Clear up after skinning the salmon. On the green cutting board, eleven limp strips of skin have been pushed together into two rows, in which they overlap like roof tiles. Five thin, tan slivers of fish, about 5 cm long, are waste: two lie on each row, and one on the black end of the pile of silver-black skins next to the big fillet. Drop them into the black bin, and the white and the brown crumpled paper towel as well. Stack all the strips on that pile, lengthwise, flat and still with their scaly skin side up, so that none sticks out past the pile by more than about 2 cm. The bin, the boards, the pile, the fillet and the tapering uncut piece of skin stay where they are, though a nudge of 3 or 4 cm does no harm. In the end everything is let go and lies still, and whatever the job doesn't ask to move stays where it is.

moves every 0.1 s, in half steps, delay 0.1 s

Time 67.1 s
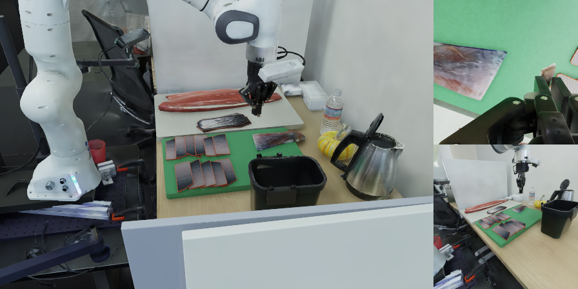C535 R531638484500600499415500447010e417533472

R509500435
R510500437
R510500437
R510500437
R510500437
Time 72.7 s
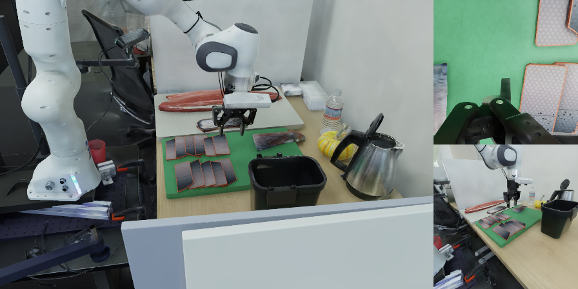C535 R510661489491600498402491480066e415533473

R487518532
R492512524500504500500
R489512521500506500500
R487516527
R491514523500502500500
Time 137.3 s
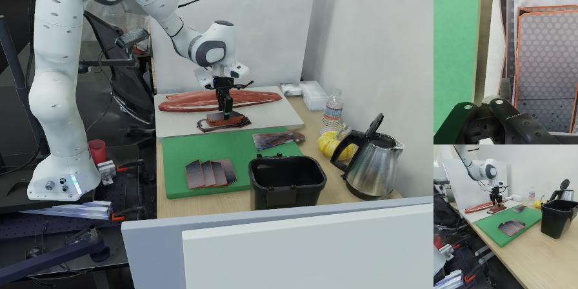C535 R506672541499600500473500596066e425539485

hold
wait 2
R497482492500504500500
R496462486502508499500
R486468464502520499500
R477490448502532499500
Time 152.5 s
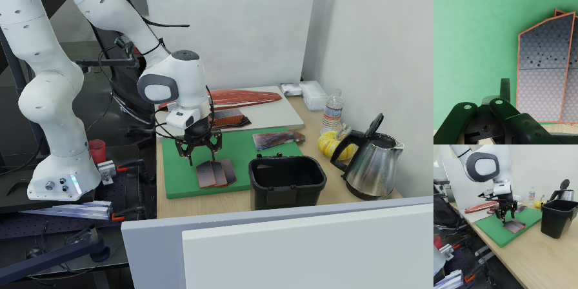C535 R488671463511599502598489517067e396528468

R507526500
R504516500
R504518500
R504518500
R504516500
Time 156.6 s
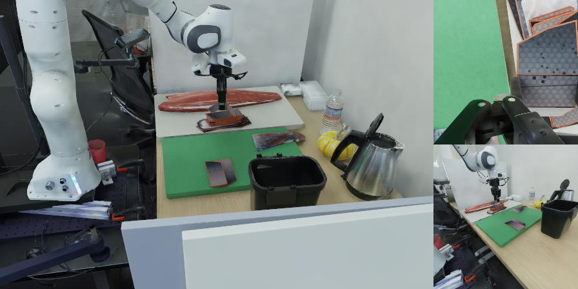C535 R504657534501600501496499600051e413533482

R512518537496464500490
R507534515498478501490
R505532504500494500490
R504526495
R502520496499498498490
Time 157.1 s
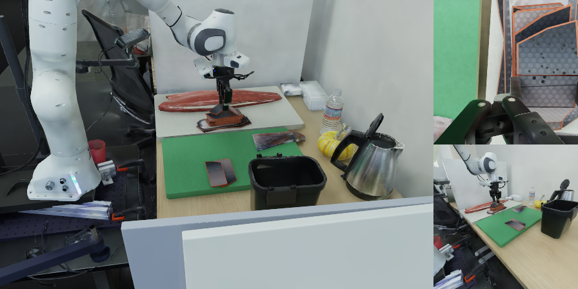C535 R505663541499600500476500597051e420536485

R503514498
R503512498499498498490
R502512499
R502512499499498498490
R503512498
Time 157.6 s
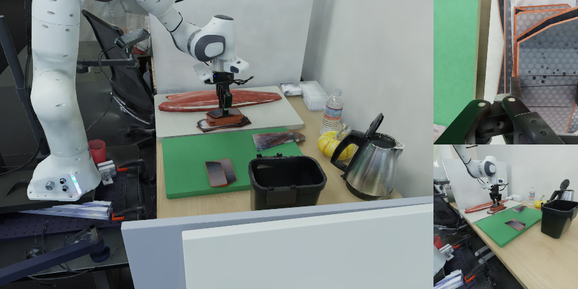C535 R505668541499600500474500597051e422538486

R503508498
R502502496500498500515
R501496497500498500515
R501496497500500500515
R501496497500500500509
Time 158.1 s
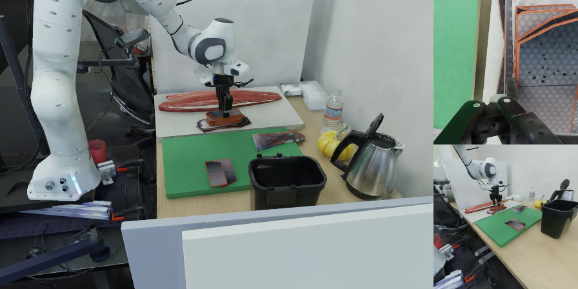C535 R506670541499600500473500596062e423538487

R501496497
R502496499
hold
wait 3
R498480494500504500500
R498462485500508500500
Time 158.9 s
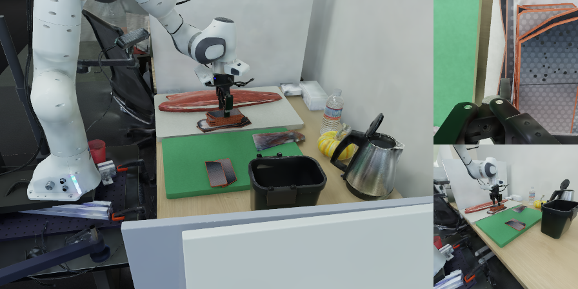C535 R506669541499600500473500596066e423538486

R494470464501522497500
R491494449502534499500
R492512439503536498500
R496506441503534498500
R491500442502534496500
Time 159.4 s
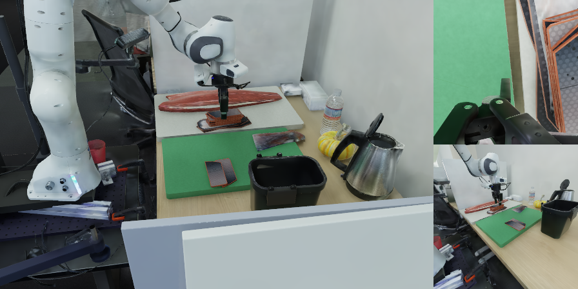C535 R505665529500600501498499600066e417534482

R490504443502536496500
R491506442502536496500
R491504442502536499500
R493502443502536499500
R493502443503534498500
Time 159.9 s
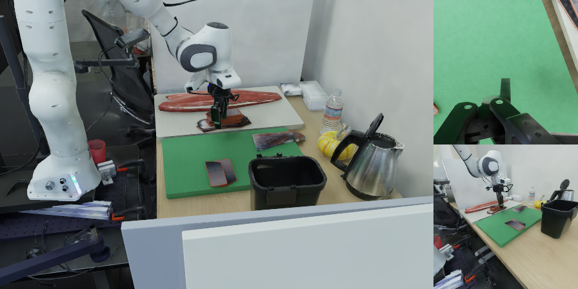C535 R503666514502600502532497595066e411532478

R491504442502534496500
R491506442502536496500
R494504442502536496500
R494504442502536499500
R493504440502536499500
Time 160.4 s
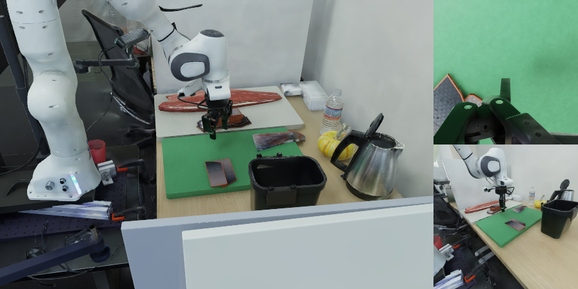C535 R501667498505600503562494579066e407530474

R493502443502534496500
R491504442502534496500
R491504442503536498500
R494504442502536499500
R494502442501536497500
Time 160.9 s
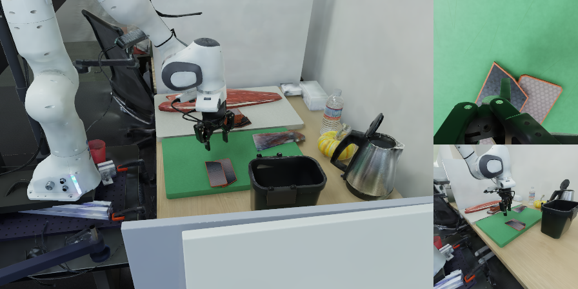C535 R499668482508600503584492553066e404529471

R492502446501532497500
R493502455501526497500
R495502465502520499500
R498502482502512499500
R499502484502510499500
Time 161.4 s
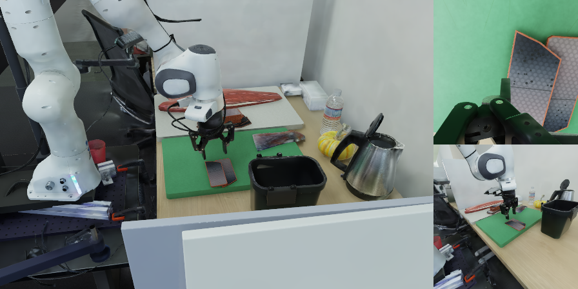C535 R497669470509600503595490531066e402529469

R499502484501510497500
R497502481499510498500
R498500485499510498500
R499500487500510500500
R499500484500508500500
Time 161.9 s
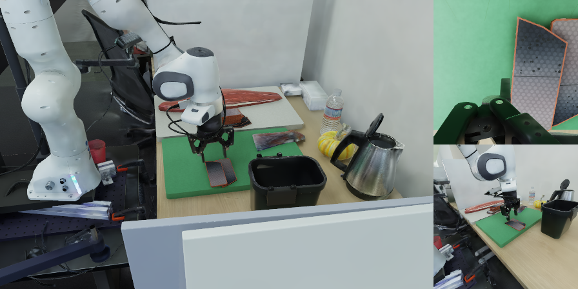C535 R497669467510599502597489522066e402529468

R498502485500508500500
R499502491500506500500
R500500496
hold
hold
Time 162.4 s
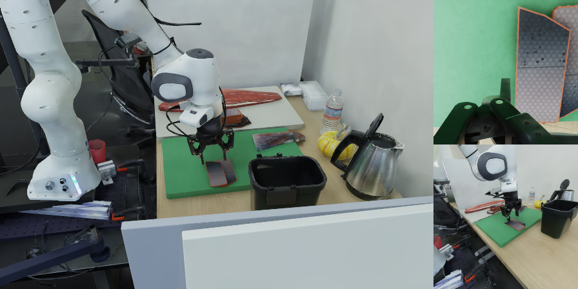C535 R497669464510599502598490517066e403529468

hold
R502518499
R504532500
R506536501501500497500
R506526501
R503518501
R503518501
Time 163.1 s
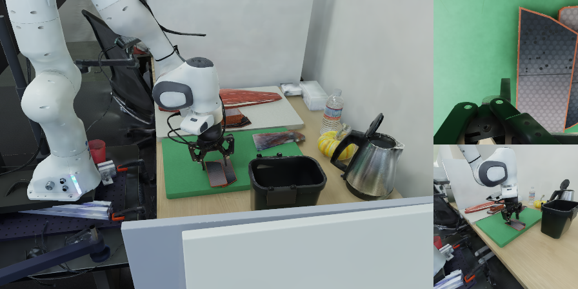C535 R497675464511599502598489517066e408530468

R504518502
R504516502
R504516502
R504516500
R504510502
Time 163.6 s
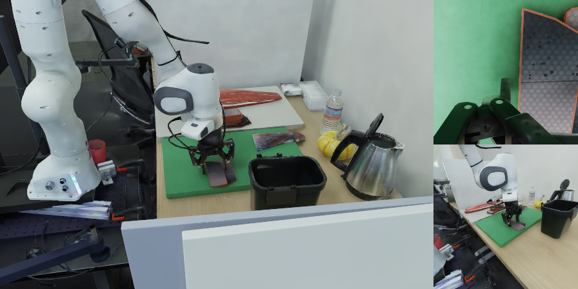C535 R498679464511599502598489517066e412531469

R501504502500500500490
R501500502500500500490
R501502502500502500481
R501502502500502500489
R500502500500500500491
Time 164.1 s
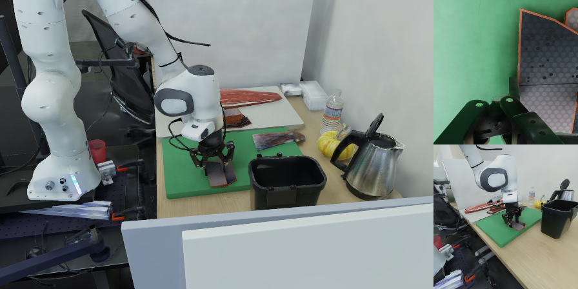C535 R498680464511599502598489516053e413532469

R500502500500500500494
R500502500500500500494
R500502500500500500494
R502478506500500500460
R502454511
R501434521498486501490
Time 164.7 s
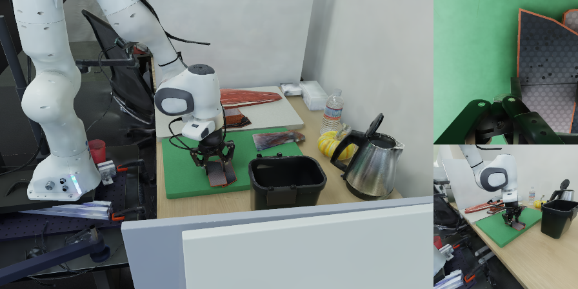C535 R498678465511599502598489517051e412531469

R498434523498470501490
R501456539498464501490
R504472554498464501490
R507482567498464504490
R506482565498462504490
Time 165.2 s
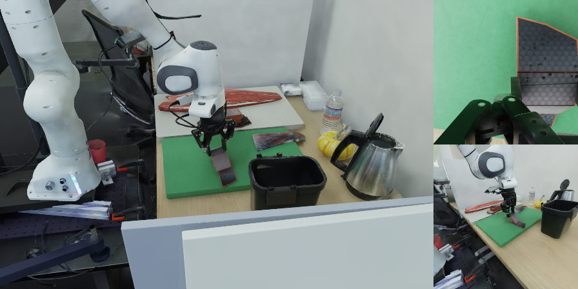C535 R499666476510599503589490544051e402529470

R507484564497462502490
R507486564498464501490
R507486567498464501490
R507484564498464501490
R507484567499464503490
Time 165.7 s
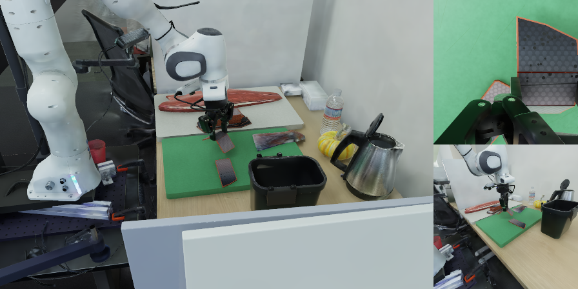C535 R501663494507600503568493573051e403529473

R507486567498464504490
R508484566497464502490
R508484566497464502490
R507486564498464501490
R510484565498462501490
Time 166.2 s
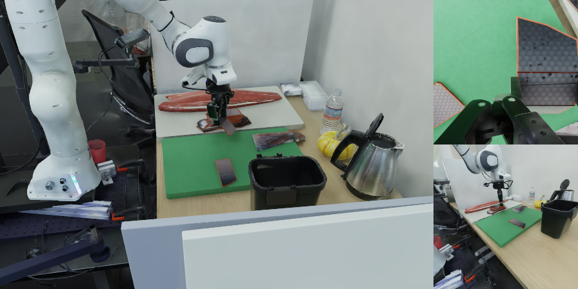C535 R502660512504600503539496592051e406530476

R508484566497462502490
R506484565497464502490
R510484565497464502490
R509486563497464502490
R508488561498464504490
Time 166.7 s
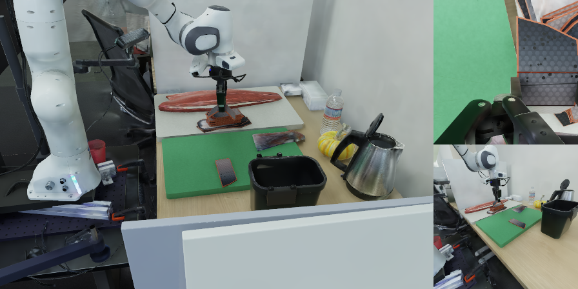C535 R504657530502600501504498600051e411532481

R509492558498462504490
R506516536498468501490
R505534516498474501490
R503534501498482501490
R504522500500494500490
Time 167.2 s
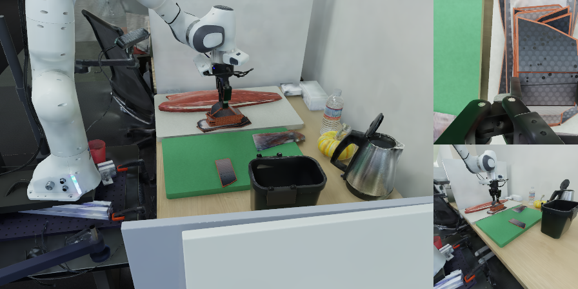C535 R505661541499600500475500597051e418535485

R503514501
R502518499
R501516497
R502510499
R501508497
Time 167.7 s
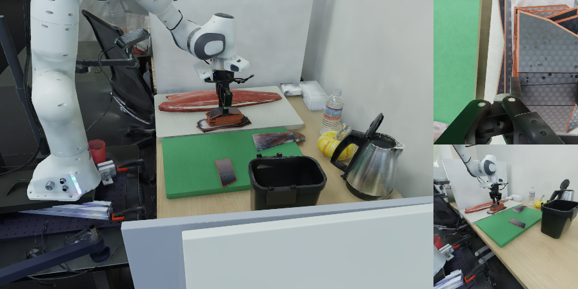C535 R505666541499600500473500596051e421537486

R502510499
R502512499
R503506498
R502498496499500498515
R502496496499500498515
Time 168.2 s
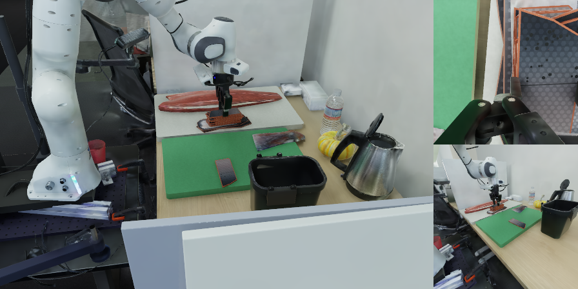C535 R505669541499600500473500596051e422538487

R502496496499500498515
R501496497500500500509
R501496497
hold
hold
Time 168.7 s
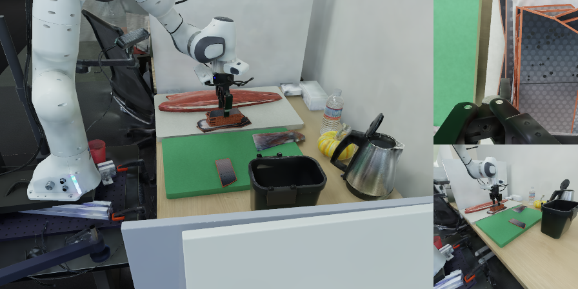C535 R506669541500600499473500596066e422538487

hold
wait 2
R500482493500504500500
R499464487500506500500
R499470465500520500500
R498494452500534500500
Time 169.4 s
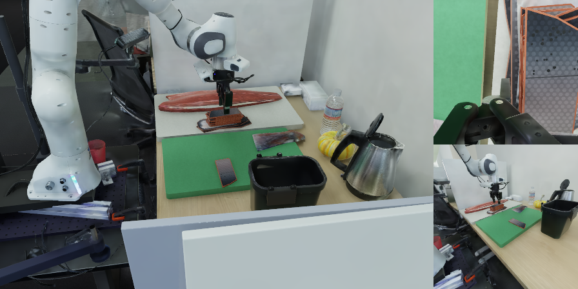C535 R506664538499600500478500598066e420536485

R500512441499536498500
R501508445501534497500
R499502446502534499500
R501504445500536500500
R503506444500536500500
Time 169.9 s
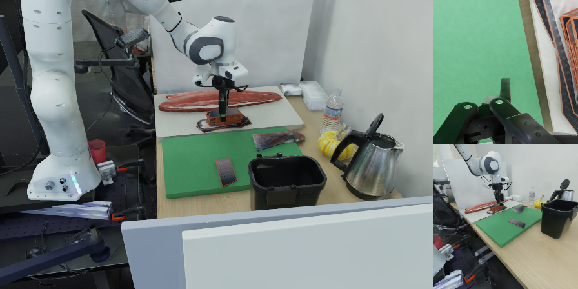C535 R505665523499600500512500599066e416534481

R501504445499536498500
R500504443499536498500
R501506445499534498500
R503506444499534498500
R501506442500536500500
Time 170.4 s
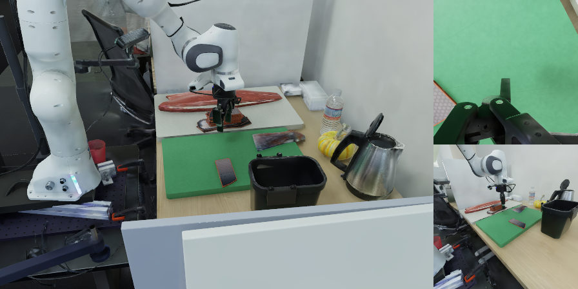C535 R506666508499600500544501590066e414533478

R500504443502536499500
R502504447501536497500
R501504445499536498500
R501504445500534500500
R503504441500534500500
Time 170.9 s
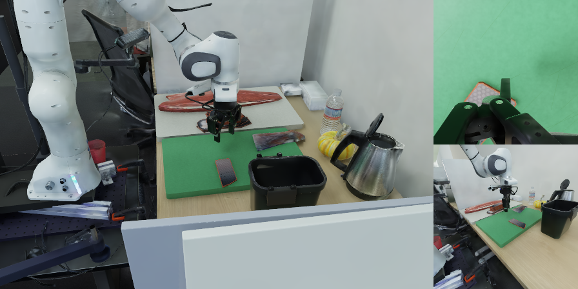C535 R505667493500600500572500569066e412532475

R501506442500536500500
R501506445499536498500
R502504447499536498500
R501504450499532498500
R501504457500526500500
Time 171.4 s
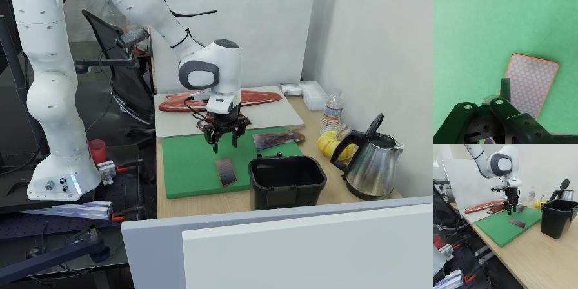C535 R506669478500600500591500541066e412531472

R502504466500520500500
R503502482500512500500
R503502486500510500500
R503502486500512500500
R502502480498510501500
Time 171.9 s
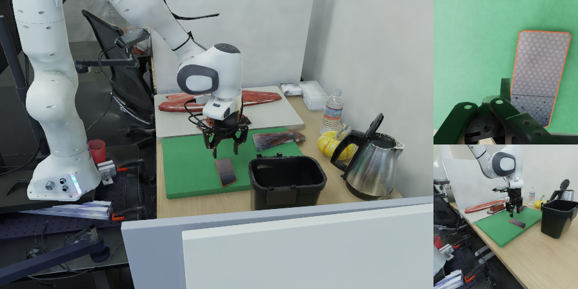C535 R506669471500600501596500527066e412531471

R502502485497508499500
R503502486499510498500
R502504485500510500500
R501504483500508500500
R502502492
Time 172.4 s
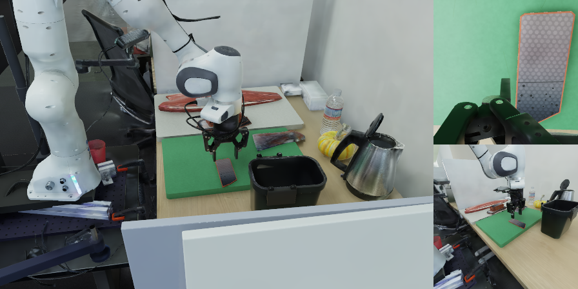C535 R505669467500600500598500518066e413532470

R503500498
hold
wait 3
R503520501
R502534499
R503536498
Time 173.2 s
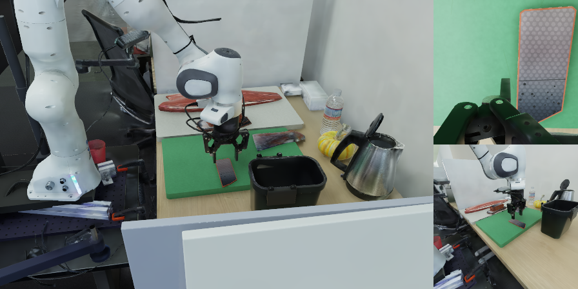C535 R506672466500600500599500517066e414532470

R503524501
R501516502
R501518502
R501518502
R501514502
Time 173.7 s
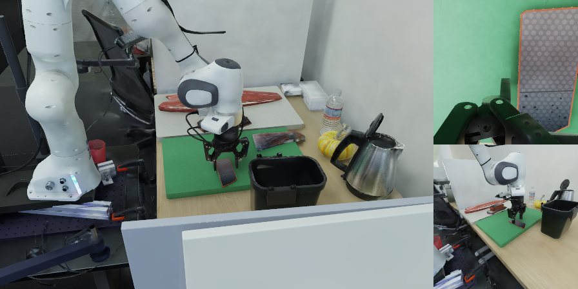C535 R506678466500600500599500517066e419534471

R500512500
R500514500
R500510500
R501504502500502500490
R500500500500502500490
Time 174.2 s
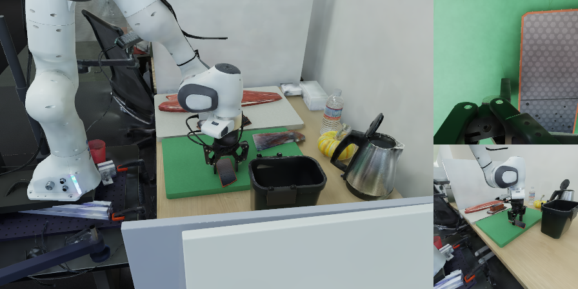C535 R506681466500600500599500517065e422535471

R500500500500500500481
R498500501500500500489
R500500500500500500491
R498500501500500500493
R498500501500500500494
